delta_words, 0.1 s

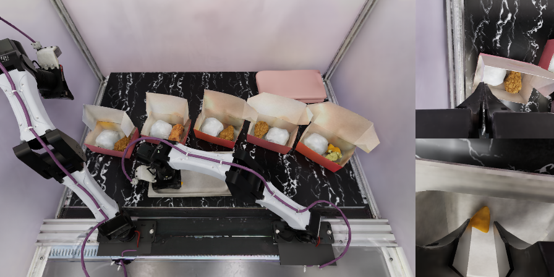R -135 836 292, -15 99 -7, -15 4 99, 31. L -491 598 531, 6 80 59, 100 -9 2, 0. Camera 853, -1 86 51, 100 1 0

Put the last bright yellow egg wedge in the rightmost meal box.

R right 4 up 6 tipright 1 close 3 L right 0
